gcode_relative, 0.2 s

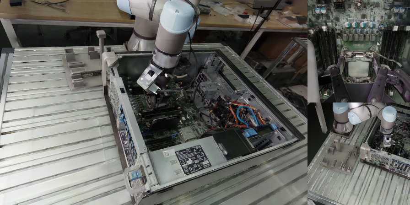R 338 -81 33, 0 0 -100, -100 1 0, 60. Camera 699 -318 486, -56 38 -73, 36 91 20

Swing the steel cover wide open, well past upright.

G91 G1 X-0.2 Y-0.2 Z4.1 A0.0 B0.0 C0.0 S51.9
